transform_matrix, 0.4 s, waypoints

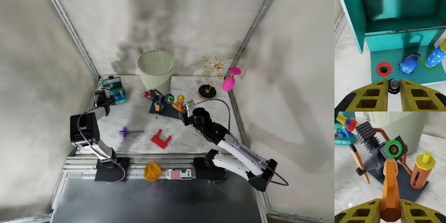R 240 -120 256, 76 45 -47, 49 -87 -4, 18. L 442 383 110, 82 12 -57, 16 -99 2, 11. Camera -172 -11 952, 51 -2 -86, 0 -100 2
right matrix: 0.425 0.488 0.762 0.240 0.200 -0.872 0.447 -0.120 0.883 -0.038 -0.469 0.256; gripper: 0.018
left matrix: 0.556 0.163 0.815 0.442 0.107 -0.987 0.124 0.383 0.824 0.019 -0.566 0.110; gripper: 0.011

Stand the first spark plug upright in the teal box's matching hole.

right matrix: 0.392 0.480 0.785 0.245 0.182 -0.877 0.445 -0.121 0.902 -0.032 -0.431 0.265; gripper: 0.000
left matrix: 0.569 0.180 0.802 0.436 0.109 -0.984 0.143 0.387 0.815 0.006 -0.579 0.102; gripper: 0.000
